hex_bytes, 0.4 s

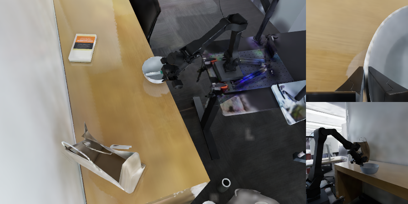R 60 1006 778, -60 80 -8, -38 -19 91, 3. Camera 1075, 0 84 53, 100 0 0

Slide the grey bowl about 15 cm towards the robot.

7AF7EE83C800800800FFF
